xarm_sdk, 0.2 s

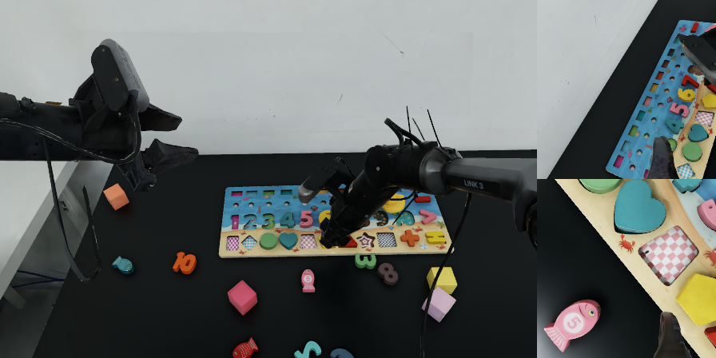R 431 -62 55, 17 25 -95, 76 -65 -3, 42. L 395 159 327, 48 -69 -55, -88 -41 -25, 49. Camera 26 40 642, 68 2 -73, -3 -100 -5
right.set_servo_cartesian([431.0, -61.8, 54.6, -178.2, -17.6, 49.1])
right.set_gripper_position(357)
left.set_servo_cartesian([394.9, 158.6, 326.5, -155.6, -52.9, -84.7])
left.set_gripper_position(413)

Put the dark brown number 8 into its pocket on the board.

right.set_servo_cartesian([411.7, -91.2, 84.3, -179.6, -17.6, 42.8])
right.set_gripper_position(356)
left.set_servo_cartesian([394.9, 158.6, 326.5, -155.8, -52.9, -84.6])
left.set_gripper_position(417)
